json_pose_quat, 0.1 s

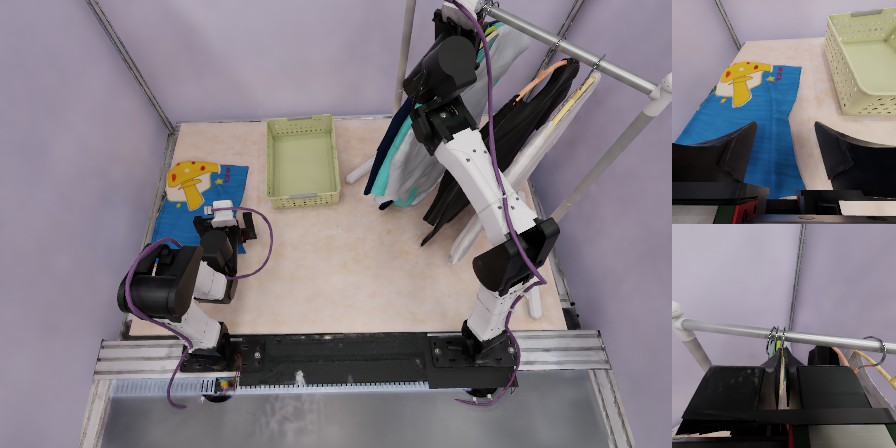R 472 -254 522, 74 -63 23, -65 -75 7, 5. L 355 314 60, 98 14 -16, 13 -99 -9, 91. Camera -145 0 937, 47 2 -88, -2 -100 -3
{"right": {"position": [0.472, -0.254, 0.522], "rotation": [0.294, 0.589, -0.192, 0.728], "gripper": 0.005}, "left": {"position": [0.355, 0.314, 0.060], "rotation": [0.076, -0.761, -0.019, -0.644], "gripper": 0.091}}

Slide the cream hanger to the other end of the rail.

{"right": {"position": [0.502, -0.229, 0.522], "rotation": [0.239, 0.597, -0.140, 0.753], "gripper": 0.000}, "left": {"rotation": [0.076, -0.761, -0.019, -0.645]}}
